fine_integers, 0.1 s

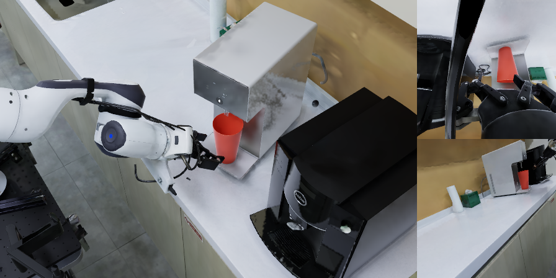R 566 -448 170, 78 -5 -62, 6 100 0, 84. Camera 79 -1126 1193, 37 53 -76, 82 -57 0
56634,-44789,16991,611,22446,-342,8356

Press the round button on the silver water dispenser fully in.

57262,-46200,24891,604,22433,-227,8380
